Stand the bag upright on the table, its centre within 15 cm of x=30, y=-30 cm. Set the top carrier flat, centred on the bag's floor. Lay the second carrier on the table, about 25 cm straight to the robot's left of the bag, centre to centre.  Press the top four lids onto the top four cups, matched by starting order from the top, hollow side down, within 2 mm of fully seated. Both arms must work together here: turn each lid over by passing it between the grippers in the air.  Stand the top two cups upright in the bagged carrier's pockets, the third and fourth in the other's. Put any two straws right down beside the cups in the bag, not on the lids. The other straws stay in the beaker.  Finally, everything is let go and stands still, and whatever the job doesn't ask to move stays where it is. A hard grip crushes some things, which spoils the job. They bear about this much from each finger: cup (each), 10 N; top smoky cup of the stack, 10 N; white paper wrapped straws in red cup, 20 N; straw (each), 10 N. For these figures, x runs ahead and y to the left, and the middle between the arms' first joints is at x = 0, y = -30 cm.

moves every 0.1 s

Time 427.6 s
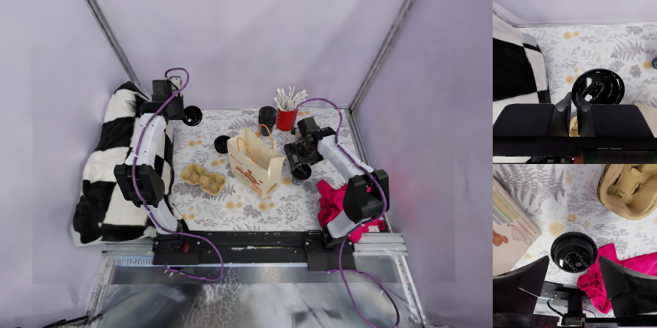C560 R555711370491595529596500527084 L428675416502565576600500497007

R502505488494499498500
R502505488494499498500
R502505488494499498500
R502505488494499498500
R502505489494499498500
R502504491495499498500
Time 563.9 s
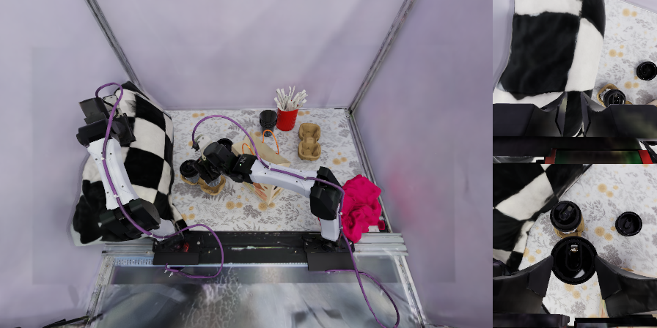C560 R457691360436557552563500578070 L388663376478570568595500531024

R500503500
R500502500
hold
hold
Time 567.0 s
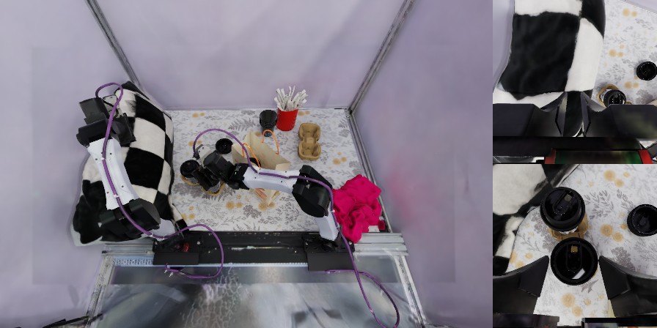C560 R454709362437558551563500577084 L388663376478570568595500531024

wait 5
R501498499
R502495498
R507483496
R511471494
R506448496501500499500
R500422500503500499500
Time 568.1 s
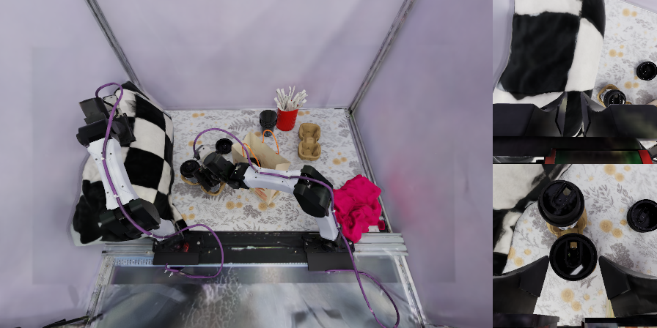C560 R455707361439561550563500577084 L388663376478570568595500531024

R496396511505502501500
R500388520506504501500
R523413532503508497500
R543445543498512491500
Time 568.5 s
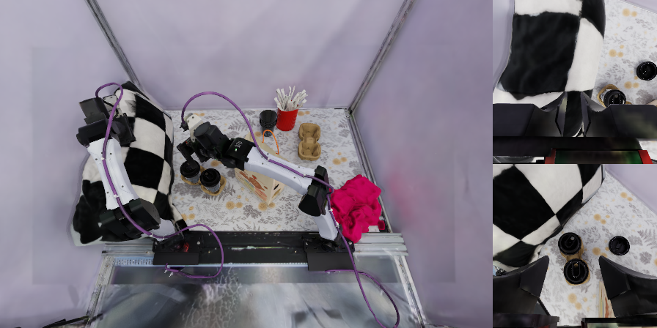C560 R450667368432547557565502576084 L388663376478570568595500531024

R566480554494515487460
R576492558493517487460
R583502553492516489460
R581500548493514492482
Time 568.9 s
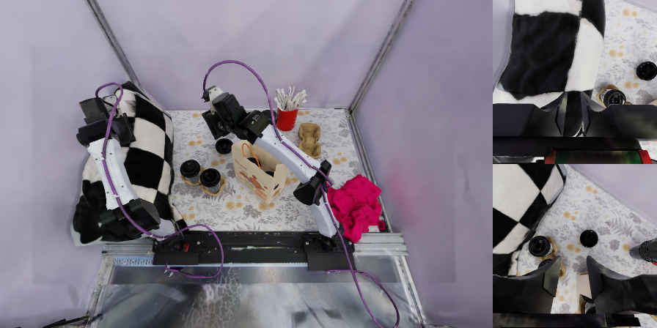C560 R471662389448554566579501562038 L388663376478570568595500531024

R579502543494513494486
R580500539496512496495
R582500535497512497500
R584496530499512499500
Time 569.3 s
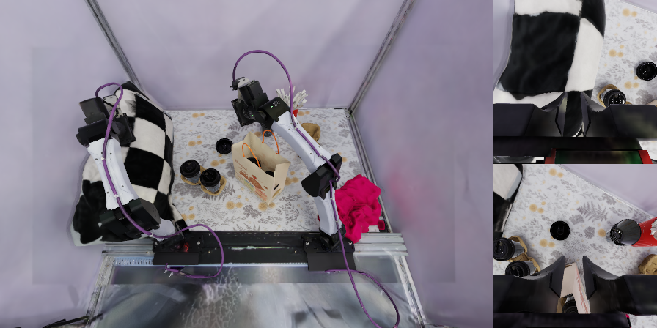C560 R496670405463564568588500547029 L388663376478570568595500531024

R584488529502512501500
R582484528505511502500
R581483528506511502500
R580487527507511502500
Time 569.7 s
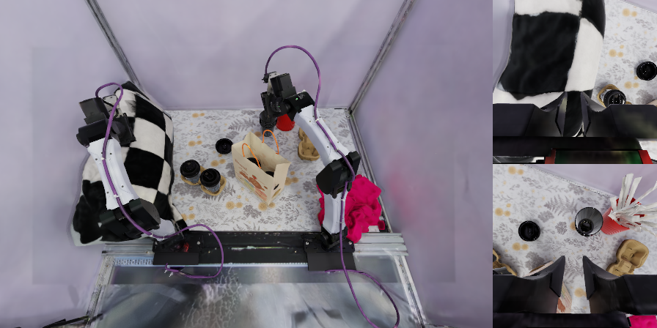C560 R524673416475566571595500532029 L388663376478570567595500531024

R580490526508511501500
R581492525508511501500
R565489523509508501500
R549487522510506501500
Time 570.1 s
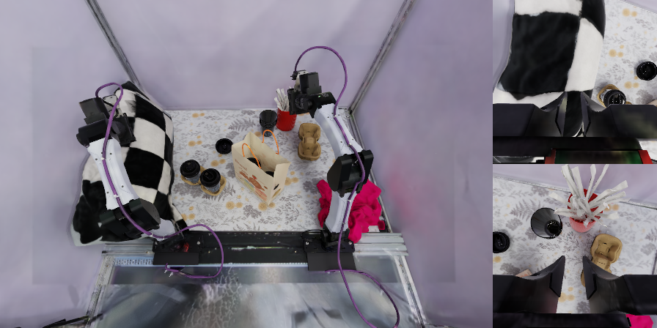C560 R548678423486566574598500518029 L388663376478570567595500531024

R523485515510501501500
R505485510508498501500
R495485504507497501500
R495484502506497500500
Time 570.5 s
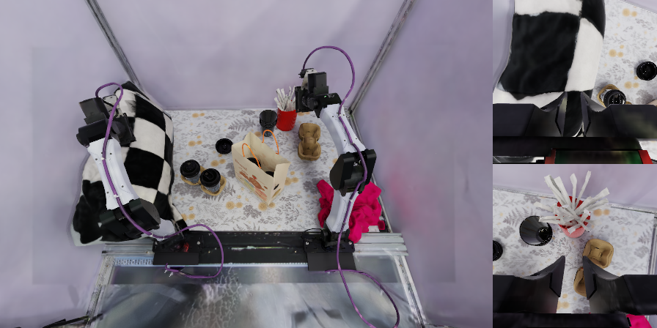C560 R555678428488562578599500515029 L388663376478570567595500531024

R497486500505498500500
R497487499504498500500
R497487498503498500500
R498487497503498499500
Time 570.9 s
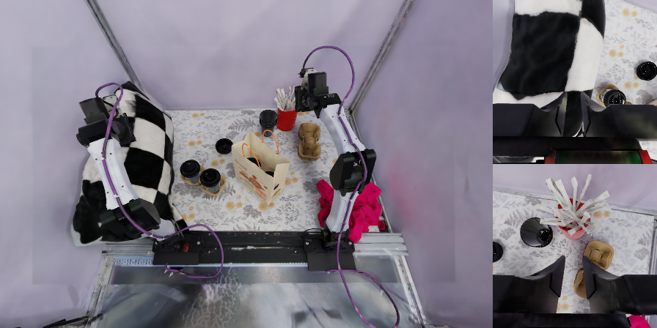C560 R555678429487561579599500515029 L388663376478570567595500531024

R498487497503499499500
R498488497
R498488498
R498489498
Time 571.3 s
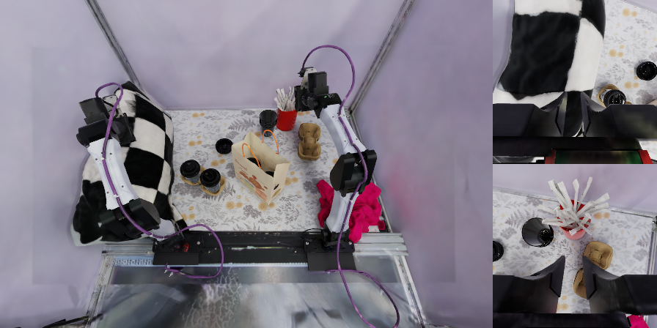C560 R555676428487560579599500517029 L388663376478570567595500531024

R499493499
R500497500
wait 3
R504505502500498500500
R507510504501495500500
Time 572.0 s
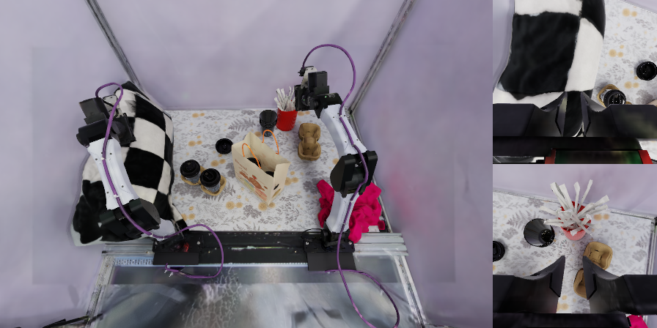C560 R554675428486558580598499518029 L388663376478570567595500531024

R516523507501488500500
R523538509501483501500
R533548513501479501500
R533550515503476501500
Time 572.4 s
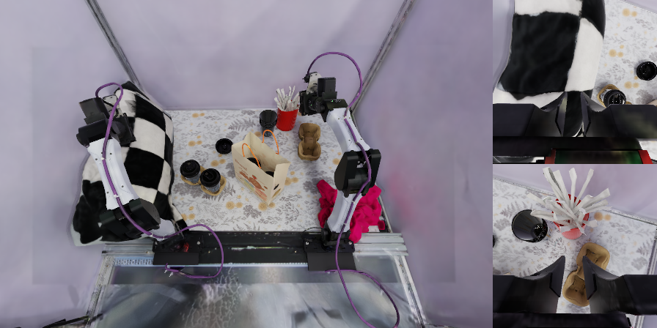C560 R562684429476558578596500530029 L388663376478570567595500531024

R516543519504479501500
R499544522502483501500
R489546521499488501500
R484545518497491501500
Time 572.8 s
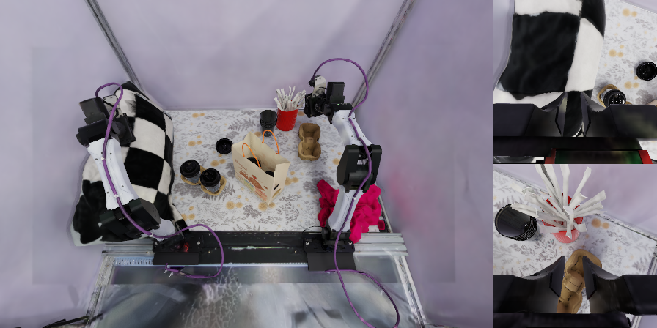C560 R566691435466555577591498541029 L388663376478570567595500531024

R487535514497495501500
R490526511498496501500
R494519508498498501500
R497515507
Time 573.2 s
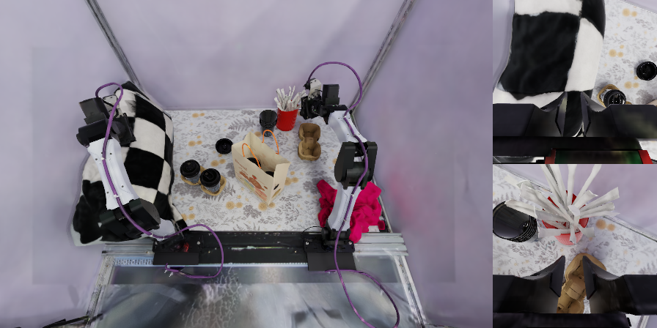C560 R564696437464555575590498544029 L388663376478570567595500531024

R498514505
R498515505
R498515505498498501500
R498516505498498501500
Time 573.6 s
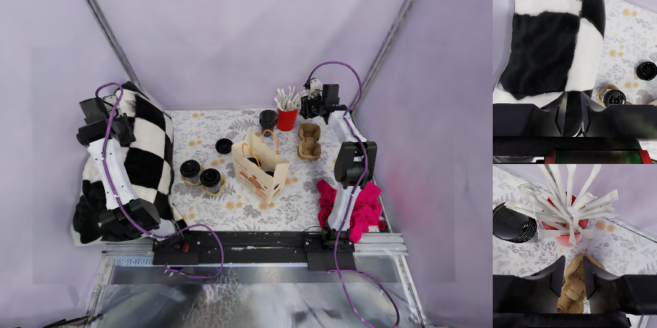C560 R564696438464555576590498544029 L388663376478570567595500531024

R498515503498498501500
R499510501
R500503500
hold
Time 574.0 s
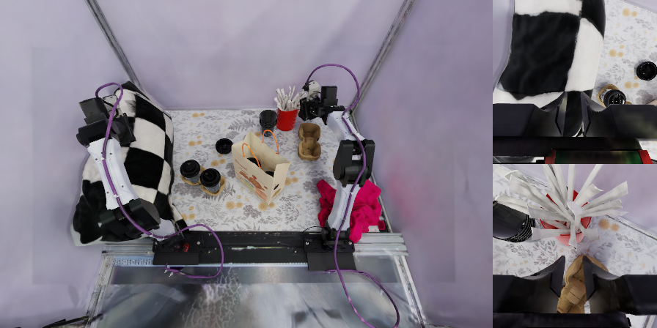C560 R563700438463556574589500545029 L388663376478570567595500531024

R501498500
hold
R502499500
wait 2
R500499500500501500495
R499499501500501500495
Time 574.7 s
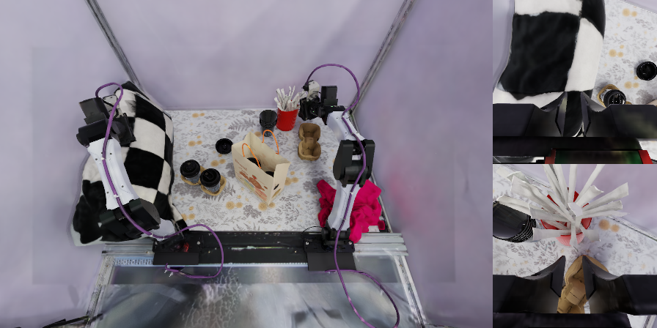C560 R563700438462556574589500546026 L388663376478570567595500531024

R499499503500501500495
R499499506
R497497509
R495498511
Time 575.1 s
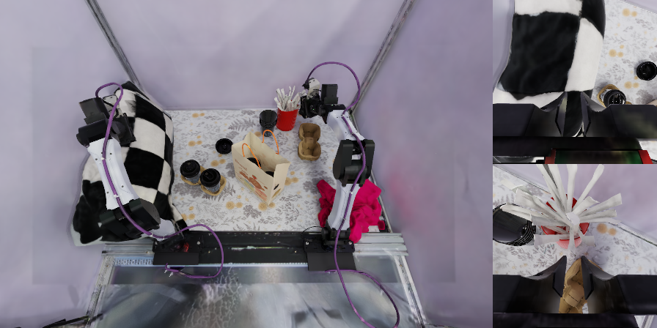C560 R563697441462554576589499546024 L388663376478570567595500531024

R493500511
R492502509496501500500
R493505506494501500500
R494507502494502500500
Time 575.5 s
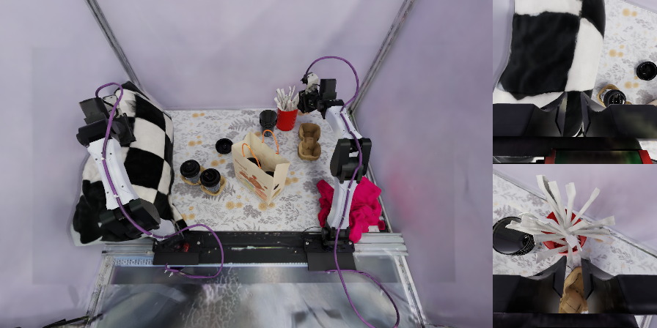C560 R561693446461551577588497547024 L388663376478570567595500531024

R497510498493502500495
R498513495493502500495
R499512495494502500494
R499512496494503500494
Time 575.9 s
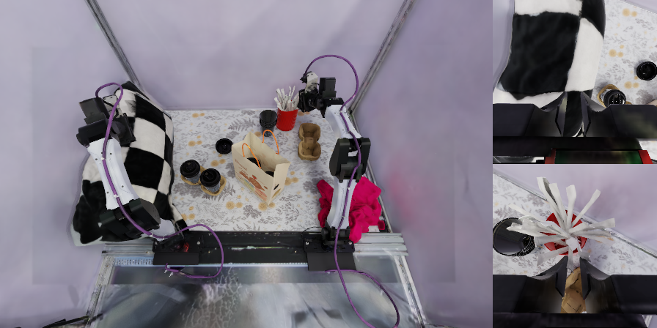C560 R561693446461552576588498547018 L388663376478570567595500531024

R499512496495503500495
R499512496495503500494
R499510496495502500495
R499509497496501500495
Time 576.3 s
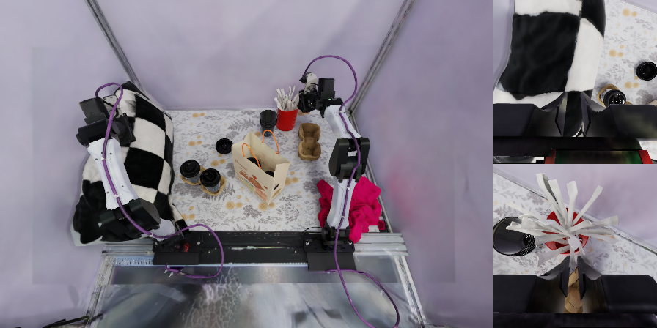C560 R560695445462554575589499546010 L388663376478570567595500531024

R500507498497501500495
R501502500
R500497500
R500496501
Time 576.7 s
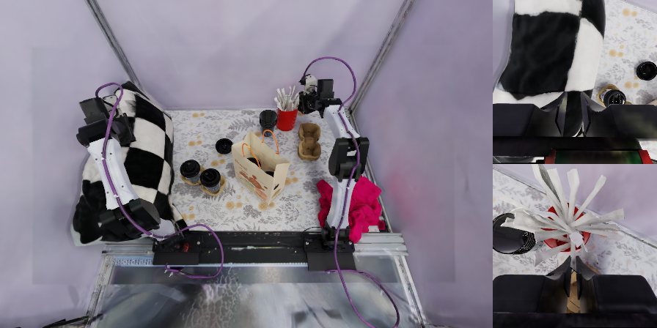C560 R560697445462556573589501545005 L388663376478570567595500531024

R500496501
R500496501
R500496501
R500496501
R500496501
R500497500
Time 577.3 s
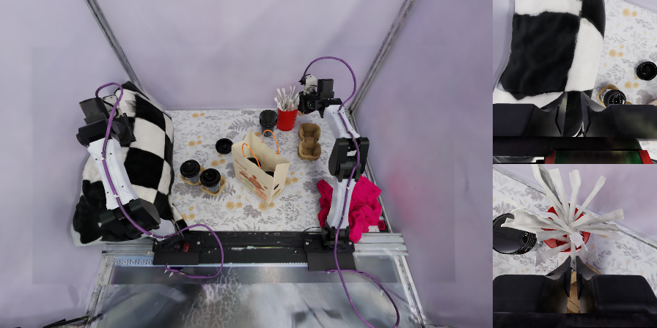C560 R560697445463556574589500545005 L388663376478570567595500531024

R500497500
R500497500
R501494500
R501491499
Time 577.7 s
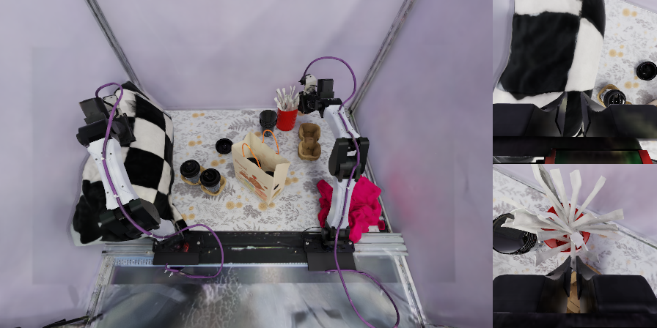C560 R560697445463556574589500545005 L388663376478570567595500531024

R501485498
R502482496
R503477494
R503475493
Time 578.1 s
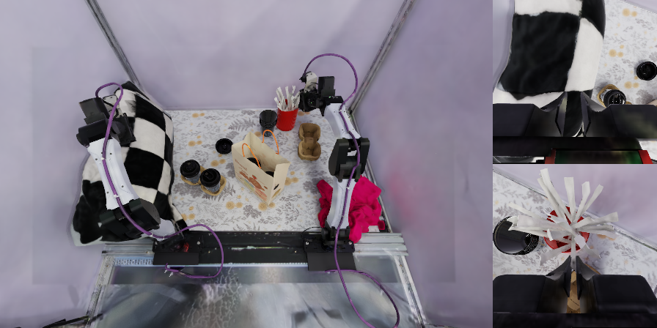C560 R560694445463556574589500545005 L388663376478570567595500531024

R504471491
R506468491
R507467488
R508466486
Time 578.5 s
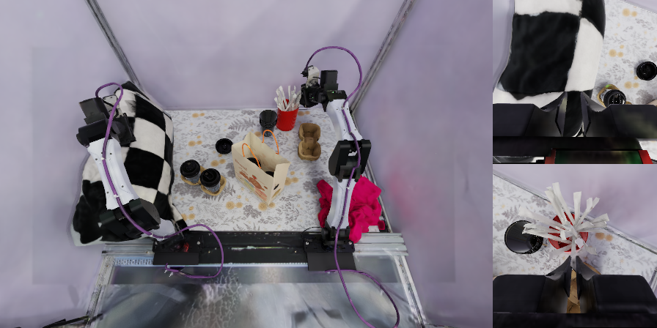C560 R560686444463556574589500545005 L388663376478570567595500531024

R508465484
R508463482
R510461480
R512462478501499500500
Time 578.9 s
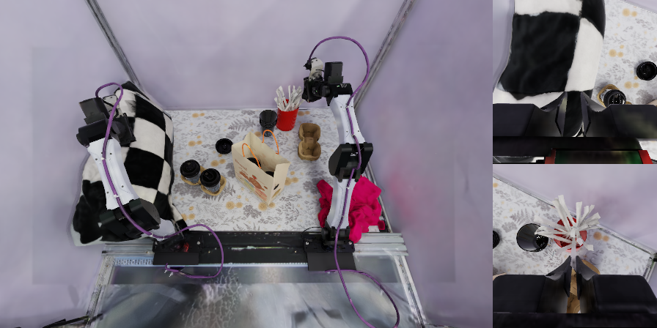C560 R561674441463554575589499545005 L388663376478570567595500531024

R514465476
R514466473501499500500
R513458472503498501500
R512452471505498501500
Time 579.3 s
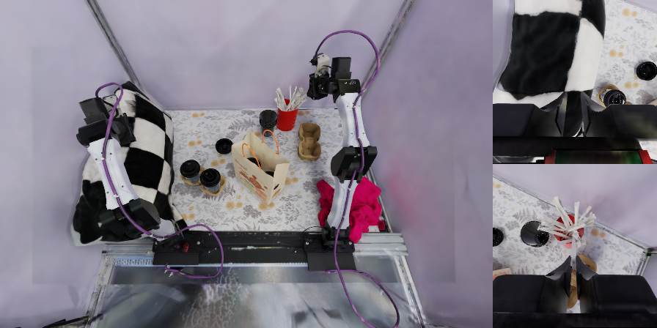C560 R564667437464554576590499544005 L388663376478570567595500531024

R512446469507498501500
R513444468509498501500
R504447461508498501500
R496448457507497501500
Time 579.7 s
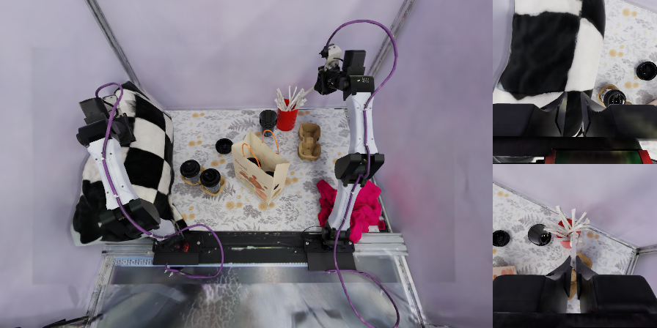C560 R567652430464548580590496543005 L388663376478570567595500531024

R472456445503496501500
R453467436498496501500
R437478430495495502500
R432482428495495502500
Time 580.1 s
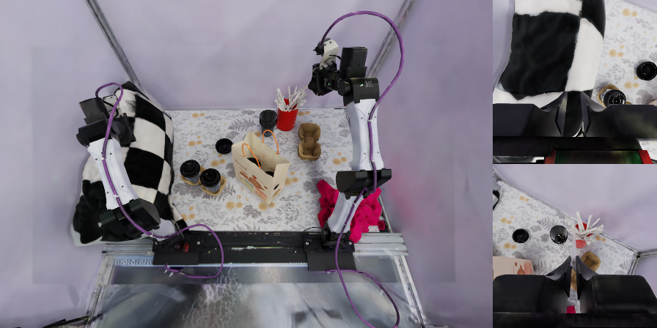C560 R552637412458544579587494549005 L388663376478570567595500531024

R439485429497496503500
R446486433498497504500
R449486434500496505500
R449484435501495506500
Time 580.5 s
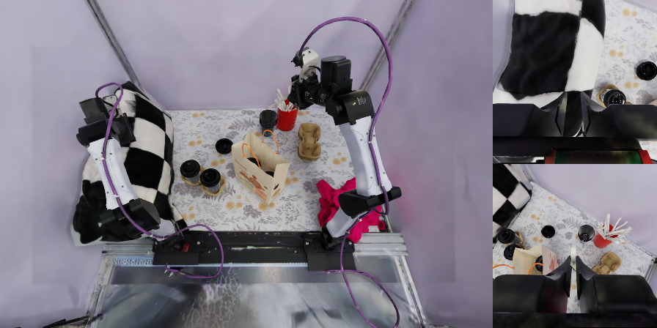C560 R533631392450542576582496557005 L388663376478570567595500531024

R452488433501493505500
R454489432501492505500
R465499435498492502500
R475507439496494500500
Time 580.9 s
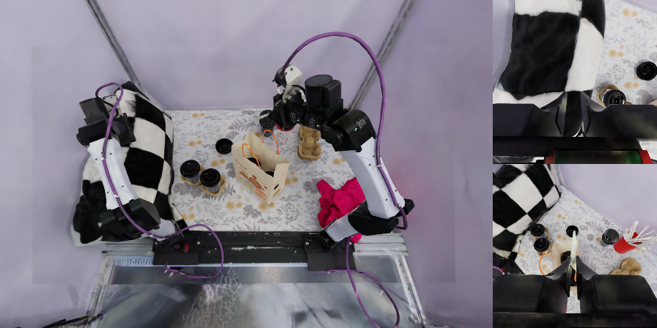C560 R514625365436537567572498570005 L388663376478570567595500531024

R489514457494497497500
R497520470493500495500
R503519488494503495500
R504518498495504495500
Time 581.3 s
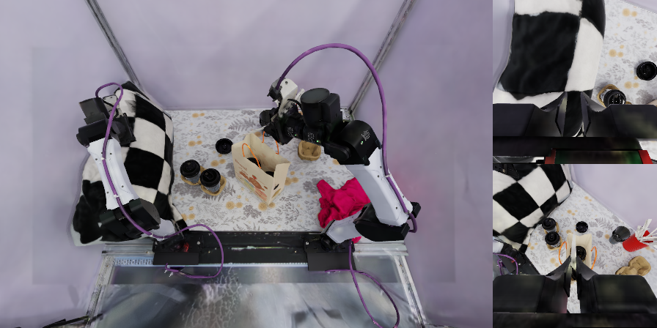C560 R511626354433539564569499573005 L388663376478570567595500531024

R504516501496503496500
R503513502497503497500
R502512501497502498500
R502512501497502498500
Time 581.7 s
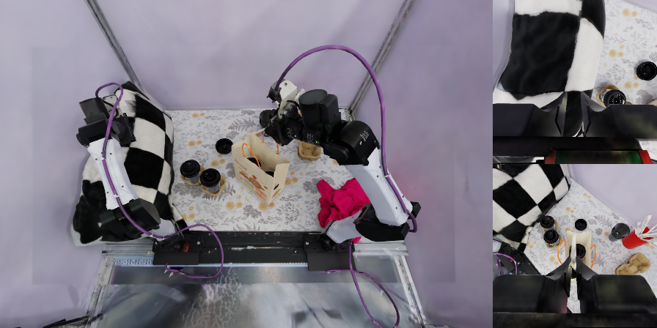C560 R512628354435541564570499571005 L388663376478570567595500531024

R502509501497501498500
R502504501
hold
hold
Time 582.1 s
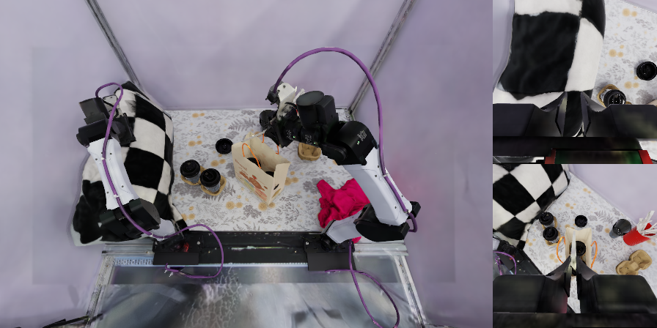C560 R512630354436544563570499571005 L388663376478570567595500531024

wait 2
R499498500
R499498500
R499498500
R499498500
R498498500
hold
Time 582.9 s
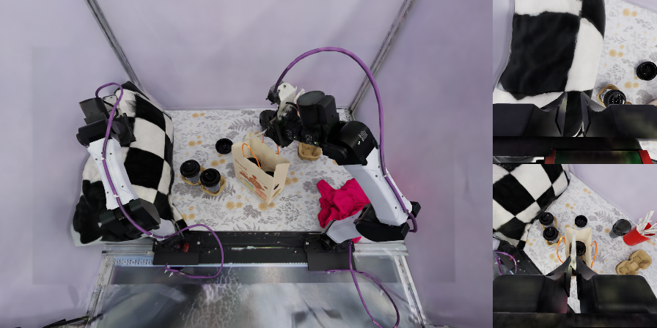C560 R512629354436543563570499571005 L388663376478570567595500531024

hold
hold
R499502500
hold
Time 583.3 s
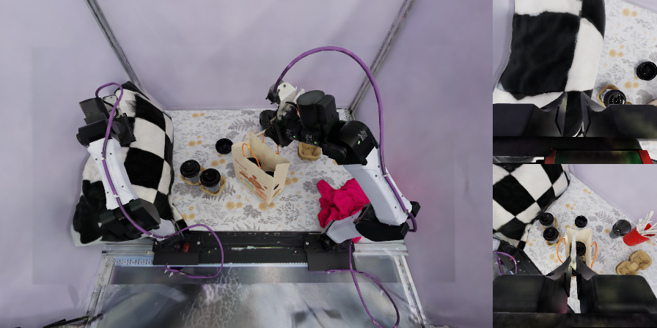C560 R512629354436543563570499571005 L388663376478570567595500531024

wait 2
R497511504493500496500
R495521508486500491500
R491537509480499487500
R492554507476499484500
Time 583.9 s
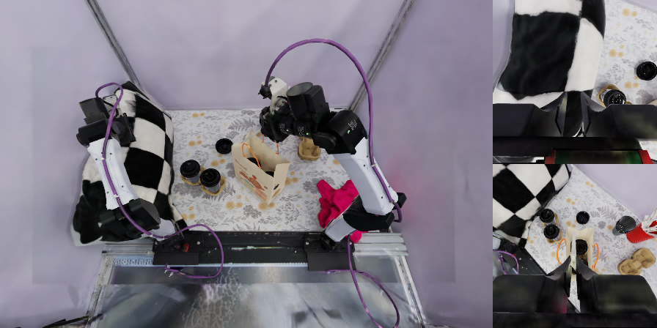C560 R509633358439553558570502571005 L388663376478570567595500531024

R497565500475499483500
R499562496477498485500
R501556496480499488500
R501557498481499489500
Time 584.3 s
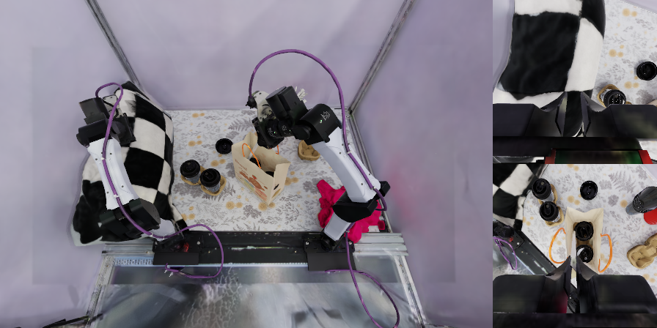C560 R507650358447572544570507571005 L388663376478570567595500531024

R501556498484499490500
R500552499487499492500
R500545498491499495500
R499537499496499498500
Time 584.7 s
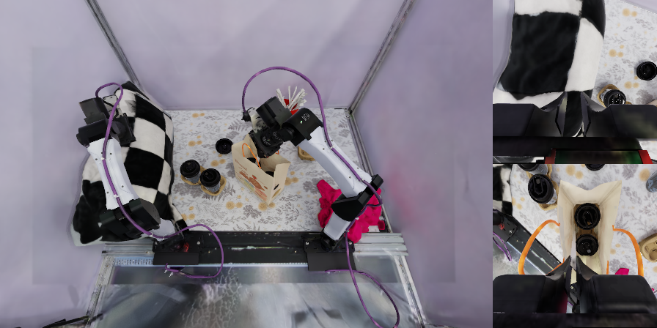C560 R508668357455584531570511571005 L388663376478570567595500531024

R499528500
R500520500502500502500
R499508501503500504500
R498503501503500504500
